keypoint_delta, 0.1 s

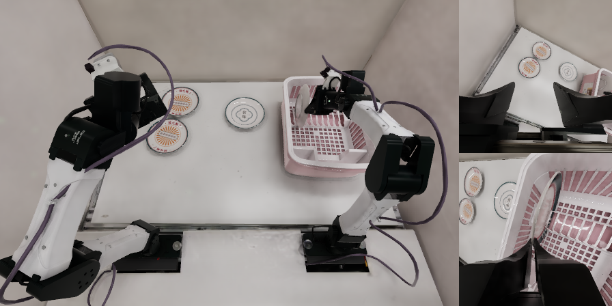R 291 684 566, -42 65 63, 91 31 28, 5. L -232 459 380, -25 47 84, 90 -20 38, 91. Camera 843, -1 88 48, 100 1 0

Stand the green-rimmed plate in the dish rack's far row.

R487499499499511491536515501 L500500500
